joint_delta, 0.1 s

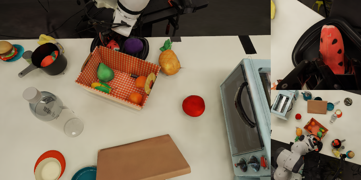R joints -19 19 -19 -151 -65 158 15, 265 -274 36, -26 -37 -89, -25 92 -31, 43. Camera 806 -366 631, -42 16 -89, 38 92 -2

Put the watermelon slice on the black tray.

R500501500500500500500466
